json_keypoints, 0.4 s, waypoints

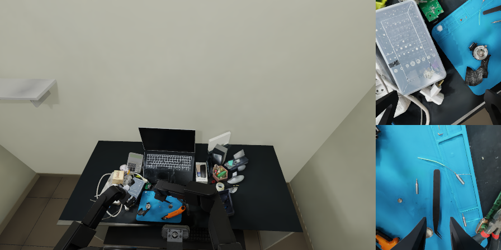R 412 148 49, 1 0 -100, 94 -35 1, 26. L 378 354 131, 27 -20 -94, -60 -80 0, 99. Camera -55 -61 1257, 69 5 -72, 5 -100 -2
{"right": {"points": [410.6, 148.0, 169.0, 390.4, 155.6, 48.8, 433.4, 139.8, 49.3]}, "left": {"points": [345.9, 378.5, 243.7, 342.1, 306.4, 130.8, 413.8, 401.7, 130.5]}}

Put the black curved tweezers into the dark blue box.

{"right": {"points": [412.0, 145.0, 159.0, 391.0, 152.1, 38.8, 433.9, 136.2, 39.1]}, "left": {"points": [346.1, 378.2, 243.7, 341.8, 306.7, 130.5, 413.8, 401.7, 130.5]}}
